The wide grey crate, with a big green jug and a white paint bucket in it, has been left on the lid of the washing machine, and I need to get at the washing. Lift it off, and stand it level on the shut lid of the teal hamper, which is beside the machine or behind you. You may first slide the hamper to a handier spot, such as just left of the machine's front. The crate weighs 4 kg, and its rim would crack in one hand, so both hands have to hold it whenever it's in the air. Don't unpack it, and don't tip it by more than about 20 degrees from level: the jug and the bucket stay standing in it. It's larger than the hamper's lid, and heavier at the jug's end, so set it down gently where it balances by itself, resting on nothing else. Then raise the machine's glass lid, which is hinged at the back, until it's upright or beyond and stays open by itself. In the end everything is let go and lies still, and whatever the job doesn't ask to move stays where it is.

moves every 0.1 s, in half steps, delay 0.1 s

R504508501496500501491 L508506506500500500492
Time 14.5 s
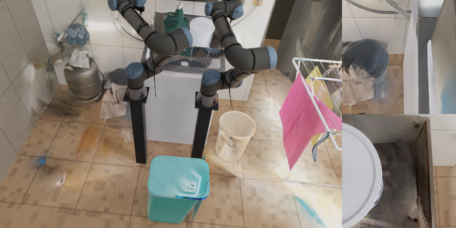C547 R594722671505589545600498492088 L441720687506588547600498491088

R509516502490500502491 L513514513498500500492
R513524503486500501491 L521520520499500502492
R515528505482500502490 L524526525
R517530504482498502500 L529528526499498502495
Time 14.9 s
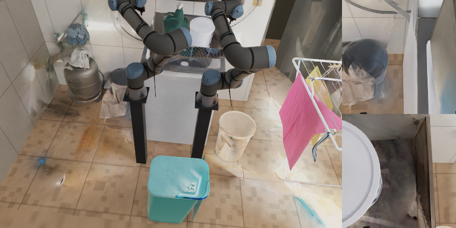C547 R595723672505591542600498492080 L442721688506588547600498491082

R515528505484498502500 L526526525
R515528505484498504493 L526526525498498500493
R517528504482500504494 L527526527498500500493
R517530504482500504494 L527526527498500500493
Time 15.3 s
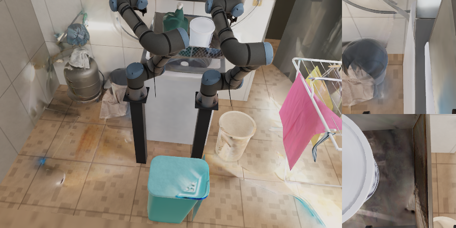C547 R597727672504593535600498492078 L445724691505589546600499492080

R517530504480500503490 L529528528
R517532504480500503500 L529528528499500502495
R515528503482500502500 L526526525
R517528502482498502493 L526526525499498502493
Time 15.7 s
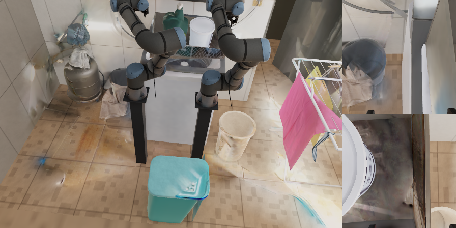C547 R599731673503596528600499493071 L449727694505589546600499491072

R517528504482498502500 L527526527499498502493
R517530504482498502500 L529528526499498502493
R517532504482500504500 L529528528
R517532504482500504500 L529528528
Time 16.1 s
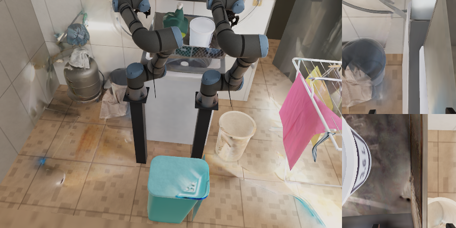C547 R601734673502598520600499493066 L452730697503589545600500492067

R515528505484500504500 L526526525
R515528505482500502493 L526526525499500502493
R517528504482500502493 L526526525497500503493
R517528504482498502493 L529526526497500503493
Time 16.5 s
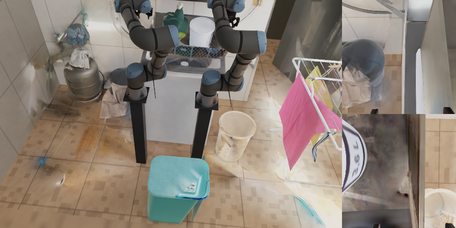C547 R603738674501599513600500493065 L455733701503589545600501492065

R517528504482498502490 L527526527
R515528503484498504500 L526524525
R515526503484500504500 L524522523
R513522503486500503500 L521520520
